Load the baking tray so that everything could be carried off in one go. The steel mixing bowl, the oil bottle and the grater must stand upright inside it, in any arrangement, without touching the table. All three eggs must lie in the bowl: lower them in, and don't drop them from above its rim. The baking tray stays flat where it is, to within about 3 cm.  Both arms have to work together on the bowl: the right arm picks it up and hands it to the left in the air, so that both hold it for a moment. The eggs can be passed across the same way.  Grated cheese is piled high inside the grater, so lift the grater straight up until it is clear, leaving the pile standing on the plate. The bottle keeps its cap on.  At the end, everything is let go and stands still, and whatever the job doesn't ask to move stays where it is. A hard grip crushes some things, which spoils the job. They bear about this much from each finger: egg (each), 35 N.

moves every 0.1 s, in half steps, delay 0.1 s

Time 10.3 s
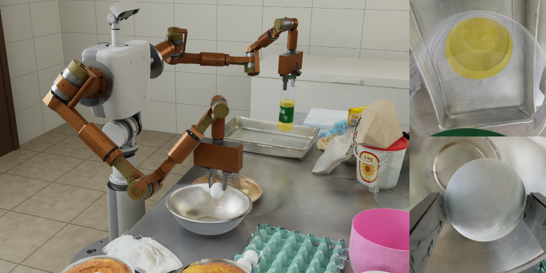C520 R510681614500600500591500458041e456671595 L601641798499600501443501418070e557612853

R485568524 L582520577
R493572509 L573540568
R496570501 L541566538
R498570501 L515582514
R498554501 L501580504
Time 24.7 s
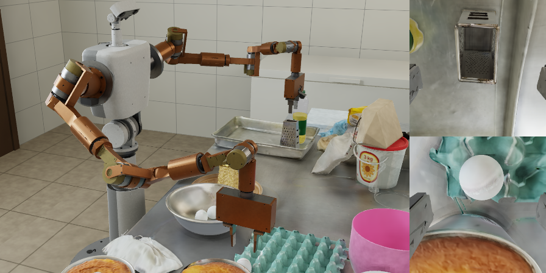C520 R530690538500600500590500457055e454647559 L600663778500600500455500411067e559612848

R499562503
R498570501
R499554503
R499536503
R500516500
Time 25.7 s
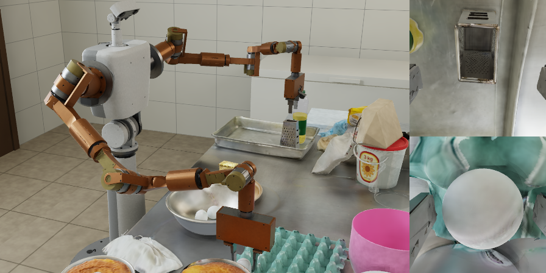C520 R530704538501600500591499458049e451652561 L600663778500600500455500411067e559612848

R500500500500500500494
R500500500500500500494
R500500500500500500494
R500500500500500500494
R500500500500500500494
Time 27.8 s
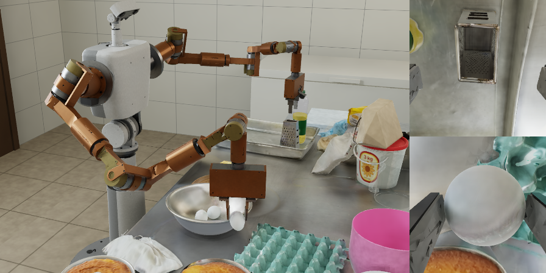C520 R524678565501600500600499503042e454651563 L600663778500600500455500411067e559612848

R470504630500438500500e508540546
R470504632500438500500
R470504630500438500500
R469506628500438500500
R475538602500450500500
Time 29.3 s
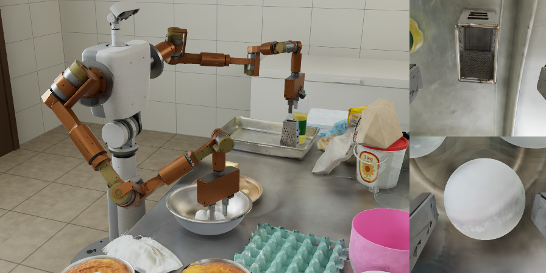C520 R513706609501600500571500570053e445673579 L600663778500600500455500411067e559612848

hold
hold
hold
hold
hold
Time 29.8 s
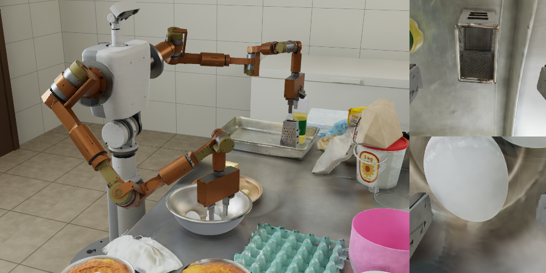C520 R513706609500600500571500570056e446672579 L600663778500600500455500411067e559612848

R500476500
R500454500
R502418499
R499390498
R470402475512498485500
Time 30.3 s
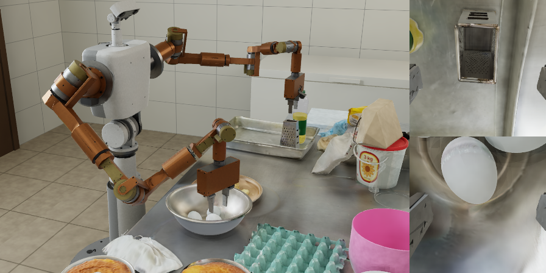C520 R513692610499600501571500571056e444670576 L600663778500600500455500411067e559612848

R436426451523498475500
R407472429529500473495
R399500424533500467495
R393512421534502469500
R394512423532502470500
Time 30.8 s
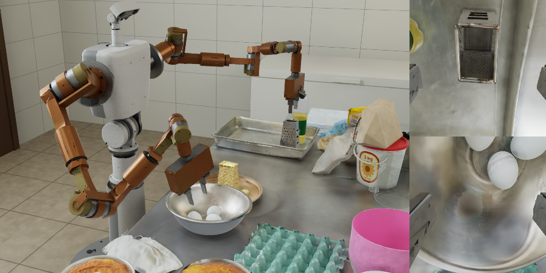C520 R491682593527592528564462566052e418674565 L600663778500600500455500411067e559612848

R418512442524502477500
R438510458518502485500
R470504481510500492500
R490502495
hold
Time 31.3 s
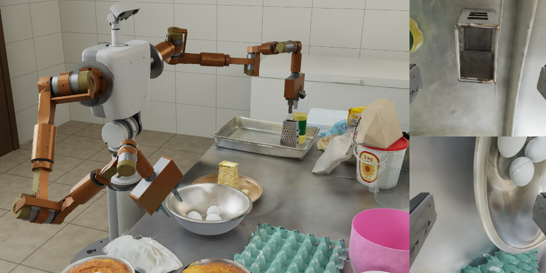C520 R478684583539584539559445560052e388678564 L600663778500600500455500411067e559612848

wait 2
R510520511
R521540522499500503500
R528556530
R531566534
R523554528
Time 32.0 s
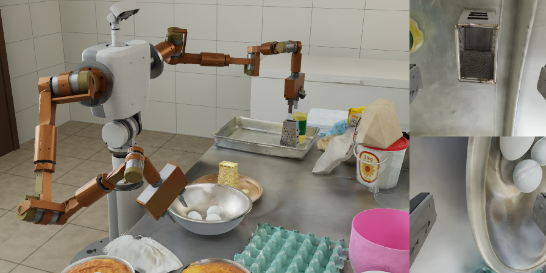C520 R483692588538584538559446560052e389681568 L600663778500600500455500411067e559612848

R515534518
R507516508500500500468
R503506503500500500468
R501502502500500500466
R500502500500500500477
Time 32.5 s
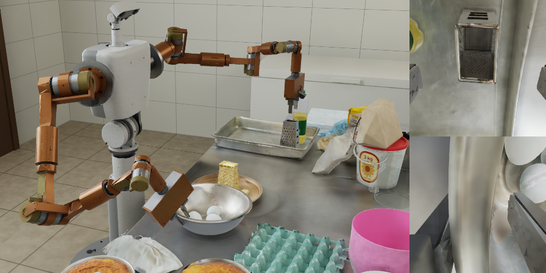C520 R486699591538584538558446561017e389684572 L600663778500600500455500411067e559612848

R500500500500502500490
R500500500500500500490
R500500500502500499490
hold
hold
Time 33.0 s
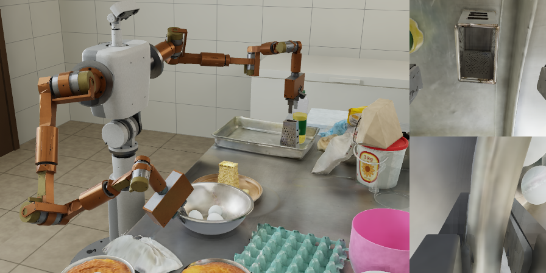C520 R486699592538584539558445561010e389684572 L600663778500600500455500411067e559612848

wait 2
R500486500 L484496480496498501500
R500472500 L470492462494496502500
R500450500498494501490 L448486431489496504500
R502432499498486501491 L431480408483494506500
R504412499499482498491 L421478397481494507495
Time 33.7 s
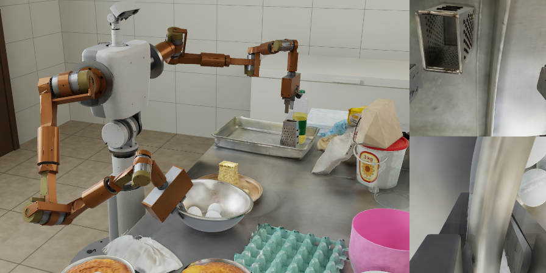C520 R485691592534585540557447562010e396681568 L590660766497600493461492408067e560613844

R502400499499478498491 L420478395481494507495
R510396509499478496491 L419478393481494507494
R517400519499478496491 L418478395481494507495
R534420541499482498491 L418478395481494507495
R547438562499488498491 L418478393481494507500
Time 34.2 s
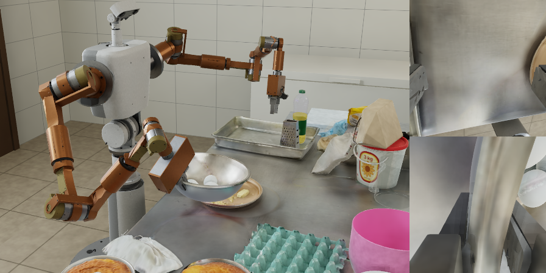C520 R488666596527585544546448572010e417673562 L569655738493597475469474409059e561617832

R556464575499494498491 L418478393481494507495
R559482583 L418478393481494507500
R560490585 L420478395480494505500
R560490585 L419476393480494505500
R555492578 L421478397481494507495
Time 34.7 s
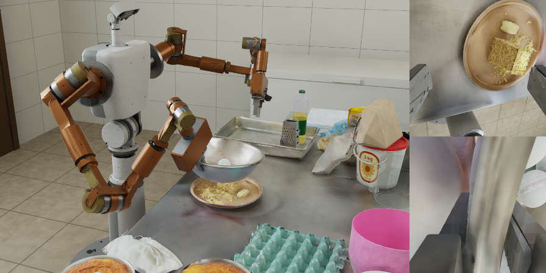C520 R501662614526586545544448573010e437670569 L550649713490591459476458412055e561620818

R551490571 L422478400481494507495
R536492555 L439484424487496505500
R527494539 L455488446491498503500
R513498519 L475494471
R505498507 L493498492
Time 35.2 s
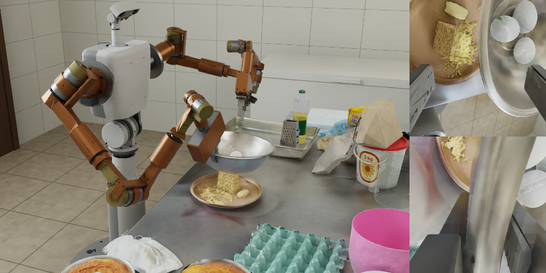C520 R511661628526585545544448573010e449668578 L534645692487584447482446418052e559623804

hold
hold
L503514490
L503528480499500504500
L502548470498500507500
L499562460498500507500
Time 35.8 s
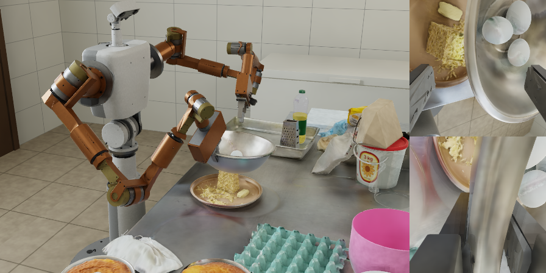C520 R512661629526585545544448573010e449668578 L535649688486583446483444419052e558625801

L493560462
L491552467
L492536477
L495526485
L497514491500500500469
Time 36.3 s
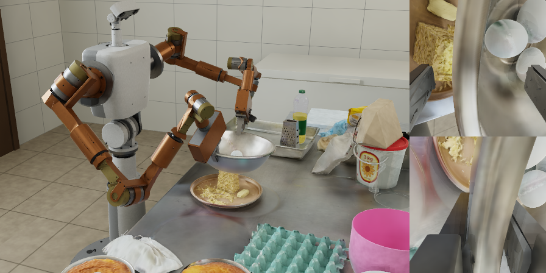C520 R512661629526585545544448573010e449668578 L533660681485583446484444419052e555631798

L499506496500500500469
L500500500500500500467
L500500500500500500476
L499498498500500500491
L500500500500500500491
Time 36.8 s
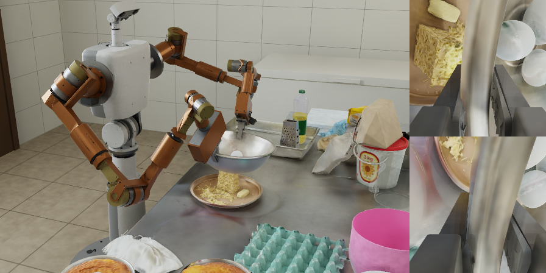C520 R512661628526585545544448573010e449668578 L533662681485583447483445418010e554632797

L498500501500500500491
L500500500
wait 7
R500498500500498500537
R499498498500500500537
R499500498500500500523
hold
R494484489
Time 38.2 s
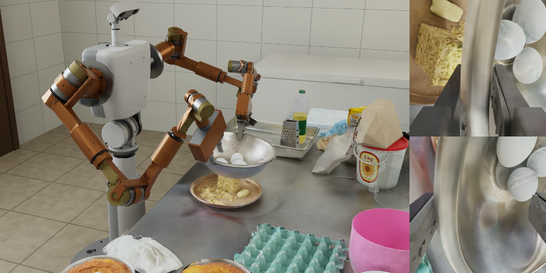C520 R512660629527585546543447573047e450667578 L534663681485584447485445418010e554633797

R489466481
R483444470
R478428461
R482438466
R487454475
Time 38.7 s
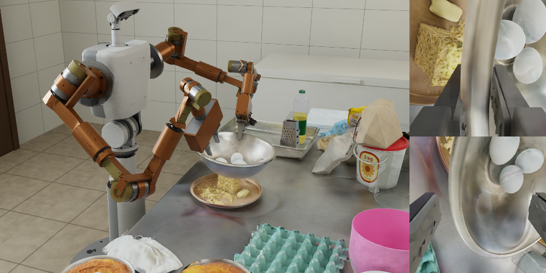C520 R508646622527584547542446573047e454662575 L534663681485584447485445418010e554633797

R493476486
R499492496
R500500500
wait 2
L500498519498498501491
L500498536497498499491
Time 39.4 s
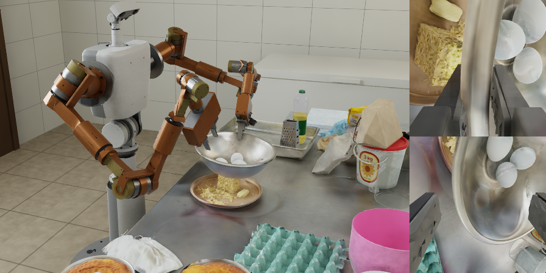C520 R507643621527584547542446573047e456659574 L533663681484583447485445418010e554633799

L502496565494496496491
L505494587492494494491
L507496608492494494491
L509496620492494494491
L514500624495492498491
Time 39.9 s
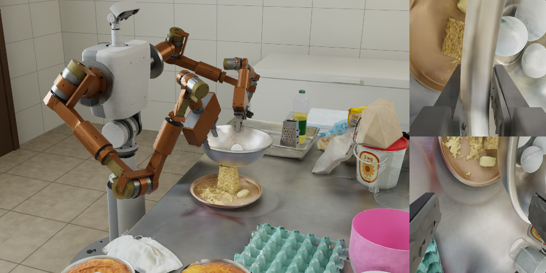C520 R507643621527584547542446573047e456659574 L533661705490580441484440422010e554638823

L518504623497492499491
L520508622500492500491
L520510622500492500491e458514627
L520510622500492500491e448512629
L518512623500492500491
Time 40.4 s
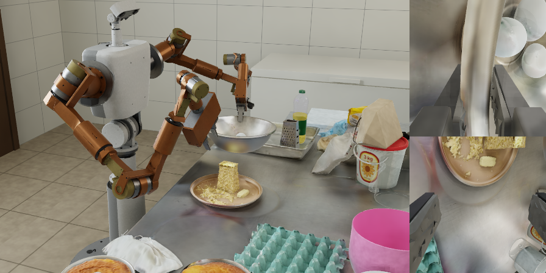C520 R507643621527584547542446573047e456659574 L538662737494579439490439422010e545641857

L519510625500492500491
L519510625501492502491
L518512623501492502491
L516512622501492502491
L516510622500492500491
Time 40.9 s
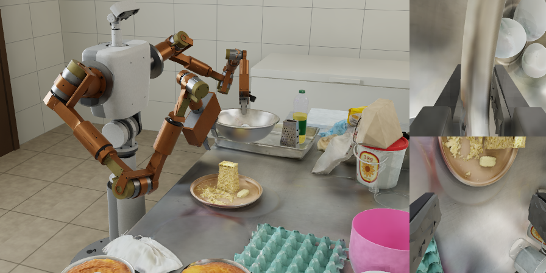C520 R507643621527584547542446573047e456659574 L543664766498579438494438422010e527644884

L516512624502492499491
L517512626503492501491e397474587
L514512624501492504491e396478573
L516510622501490502491
L516512622501492502491
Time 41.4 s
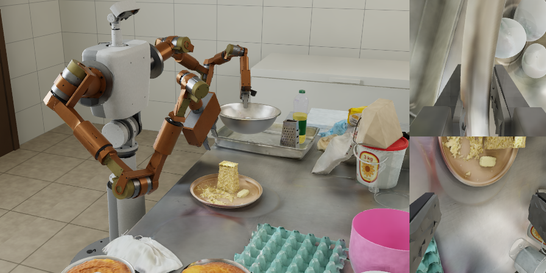C520 R507643621527584547542446573047e456659574 L548666798502579438499438421010e501640905

L516512624501492502491
L516510622501492502491
L515510620501492502491
L515508620499492503491e439510509
L514522612499492503491e449520501
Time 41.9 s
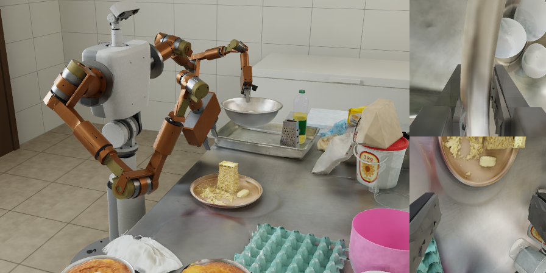C520 R507643621527584547542446573047e456659574 L553668833505579439503439421010e479637914

L514534599498494501491
L506556566
L503572537501496502491
L501578515
L499578503
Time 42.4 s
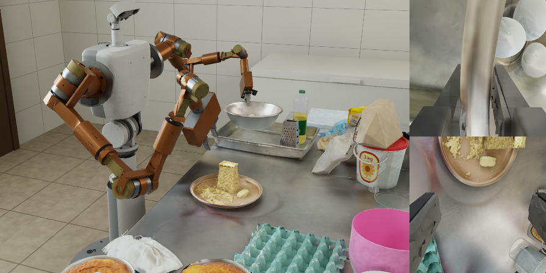C520 R507643621527584547542446573047e456659574 L555682849507579439507439421010e470643913

L497568497e489546474
L499556498e492542477
L499540498
L498528501
L499514498500500500533
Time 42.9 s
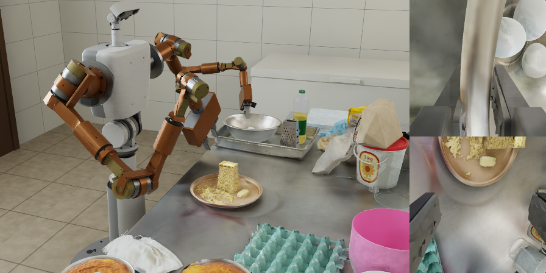C520 R507643621527584547542446573047e456659574 L554697849507579439507439421010e468652908

L499504498498500501533
L500502500500500500520
hold
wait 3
L496482514
L496462529
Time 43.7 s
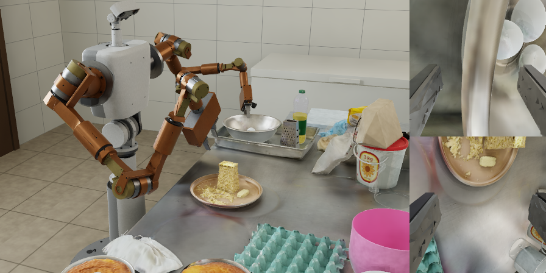C520 R507643621527584547542446573047e456659574 L555696849508578438506438422043e467651909

L495442546
L493428558
L493436553
L496450542
L497474520
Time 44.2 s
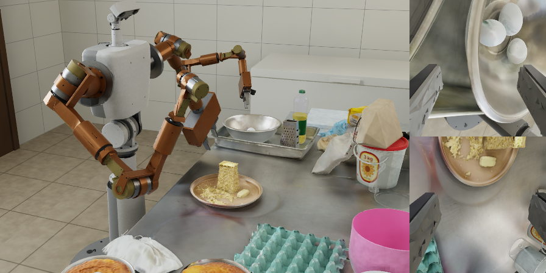C520 R507643621527584547542446573047e456659574 L554680860508578438506438422043e467643913

L499494504
hold
hold
hold
hold
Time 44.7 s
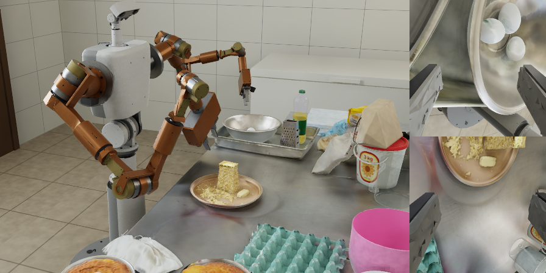C520 R507643621527584547542446573047e456659574 L554679861508579439506438422043e467641914

hold
hold
hold
hold
hold
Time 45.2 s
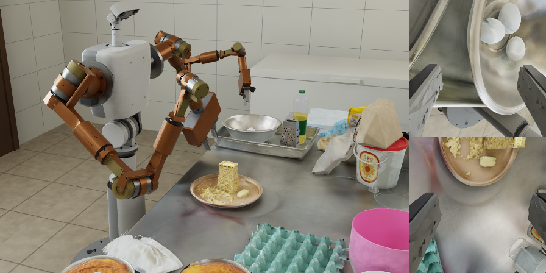C520 R507643621527584547542446573047e456659574 L554679861508579439506438422043e467641914

hold
hold
hold
hold
hold
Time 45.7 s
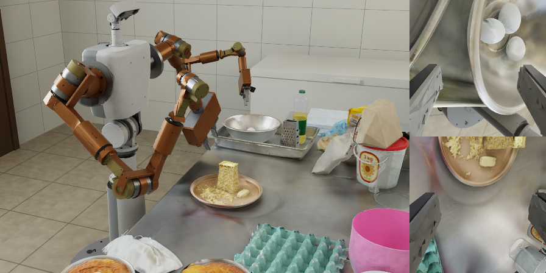C520 R507643621527584547542446573047e456659574 L554679861508579439506438422043e467641914

done
